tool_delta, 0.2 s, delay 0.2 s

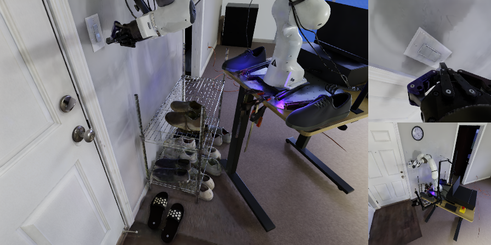R -290 262 837, -93 33 15, 36 77 53, 0. Camera 570, 0 62 78, 100 0 0

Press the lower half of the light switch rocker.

R504496524499499500499
